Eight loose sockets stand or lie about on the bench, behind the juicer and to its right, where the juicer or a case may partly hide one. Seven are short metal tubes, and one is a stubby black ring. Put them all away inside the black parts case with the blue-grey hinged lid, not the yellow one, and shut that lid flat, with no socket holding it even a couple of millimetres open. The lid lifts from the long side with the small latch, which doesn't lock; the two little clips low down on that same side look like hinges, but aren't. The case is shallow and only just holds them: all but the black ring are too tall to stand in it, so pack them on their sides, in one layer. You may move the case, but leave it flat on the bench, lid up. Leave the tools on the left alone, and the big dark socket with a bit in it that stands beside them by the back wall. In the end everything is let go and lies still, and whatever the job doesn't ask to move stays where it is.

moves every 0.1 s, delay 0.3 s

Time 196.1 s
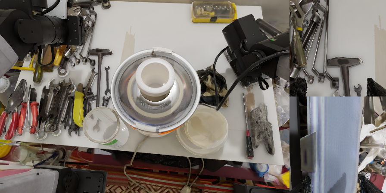C571 R584633325552574542572435524044 L450608339505578562600499492056

R504503493503502490500
R503503492502502491500
R503502492502502491500
R503501491502502491500
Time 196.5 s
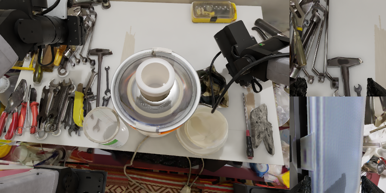C571 R582635325556571543569431523045 L450608339505578562600499492056

R504500490502502491500
R503499488501503490500
R502497485500503489500
R500496487500502489500
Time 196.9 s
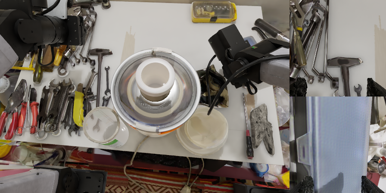C571 R580637324556570544569431522045 L450608339505578562600499492056

R500492490501501489500
R501488494502501490500
R501487495502501490500
R501488495502501490500
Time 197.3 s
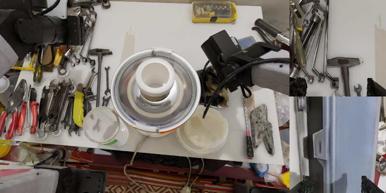C571 R577638322558569543568430522045 L450608339505578562600499492056

R501489494501500489500
R503490493501500489500
R506490494501500490500
R509491494501501490500
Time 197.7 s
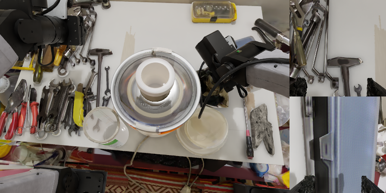C571 R574637323558568545568429520045 L450608339505578562600499492056

R510491495501501490500
R509491495501501490500
R509491495500501491500
R508492496500500492500
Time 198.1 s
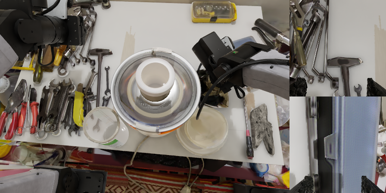C571 R573637322558568545567429520045 L450608339505578562600499492056

R506493497501500494500
R504495499501500496500
R503497499
R502499499
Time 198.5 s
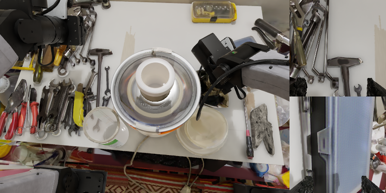C571 R575635321562565545564425520045 L450608339505578562600499492056

hold
hold
hold
R501488498499499507511
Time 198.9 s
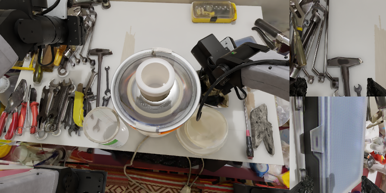C571 R576634321564562545561423520045 L450608339505578562600499492056

R501474498498498513511
R505464495497497521514
R508458494497497526508
R511462492497497529513
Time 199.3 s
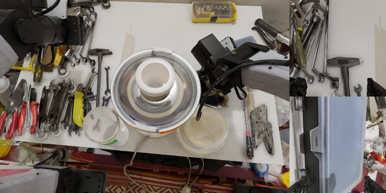C571 R576634321563563545562424520053 L450608339505578562600499492056

R511471490496496530509
R508477487496495530514
R506479485497494531510
R503477483500492531514
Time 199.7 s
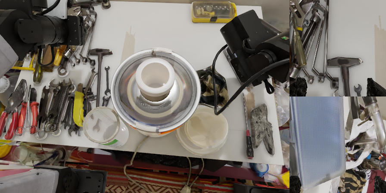C571 R581621320550574545577438517069 L450608339505578562600499492056

R501475482502490531509
R494482487502490523505
R487490493501490516500
R484500498500491510500
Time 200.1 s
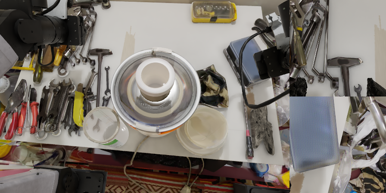C571 R588612316530584545590460516087 L450608339505578562600499492056

R485502499500492508500
R488501500500493507500
R489499501501494506500
R490498501502495505500
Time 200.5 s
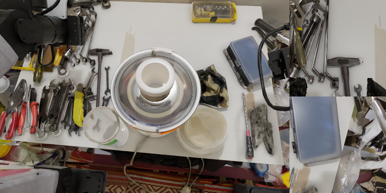C571 R589609314519587546594470517089 L450608339505578562600499492056

R493497502502497504500
R496496503503498503500
R498494504503499502500
R498495505503500501500
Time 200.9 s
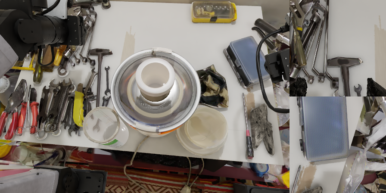C571 R587610313514588545594474522089 L450608339505578562600499492056

R499496504
R500498504
R501498503
R501499502
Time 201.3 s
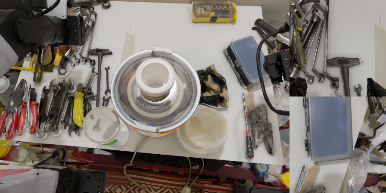C571 R586610313511588546594476524089 L450608339505578562600499492056

hold
hold
hold
hold
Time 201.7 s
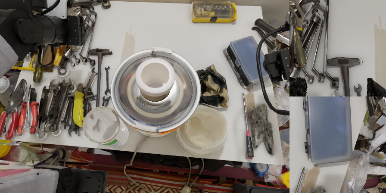C571 R586609313511588547594476524089 L450608339505578562600499492056

hold
hold
hold
hold
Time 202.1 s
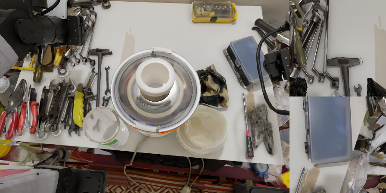C571 R586609313511588547594476524089 L450608339505578562600499492056

hold
hold
hold
hold
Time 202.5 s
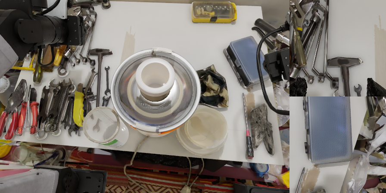C571 R586609313511588547594476524089 L450608339505578562600499492056

hold
hold
hold
hold
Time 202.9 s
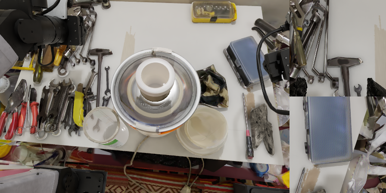C571 R586609313511588547594476523089 L450608339505578562600499492056

done
